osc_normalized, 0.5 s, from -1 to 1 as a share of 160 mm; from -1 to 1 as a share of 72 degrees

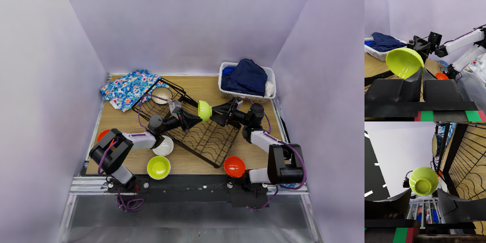R 304 -125 220, 48 87 -3, -5 -1 -100, 76. L 256 -49 242, 27 -93 26, -93 -18 32, 4. Camera -162 36 949, 49 -1 -87, 0 -100 1

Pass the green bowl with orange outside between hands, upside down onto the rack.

[0.006, 0.035, -0.001, -0.001, 0.001, 0.006, -0.81, -0.004, -0.003, -0.010, 0.004, -0.001, -0.005, 1.00]
